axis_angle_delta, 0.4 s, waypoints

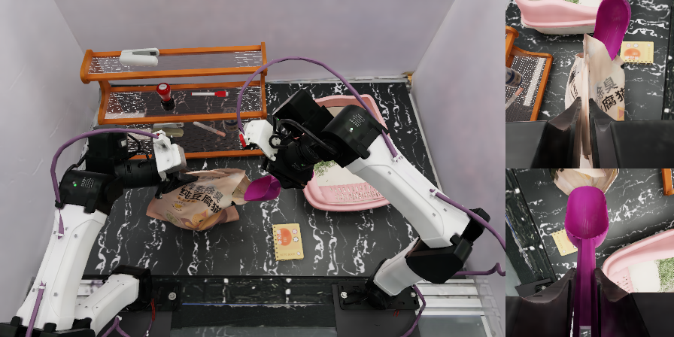R 193 -54 286, 17 47 -87, 97 -26 5, 20. L 204 148 281, 29 -88 -37, -95 -24 -19, 7. Camera -166 10 934, 51 1 -86, 0 -100 -1

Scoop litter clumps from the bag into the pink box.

right position: 0.8 1.7 -0.8; rotation: -0.42 -0.07 -0.91 3.8; gripper: 0.0
left position: -0.1 0.0 -0.3; rotation: -0.05 1.00 0.02 1.5; gripper: 0.0
